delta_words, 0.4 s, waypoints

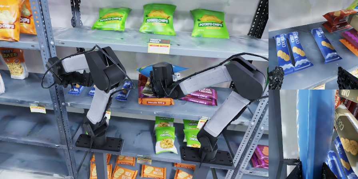R 117 400 842, -6 15 99, 15 98 -14, 22. L -210 420 848, 47 35 81, 87 -1 -49, 67. Camera 636, 2 50 87, 100 -3 0

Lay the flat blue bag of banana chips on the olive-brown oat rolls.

R left 6 up 16 away 20 tipaway 2 tipleft 3 close 22 L right 1 tipaway 0 open 1
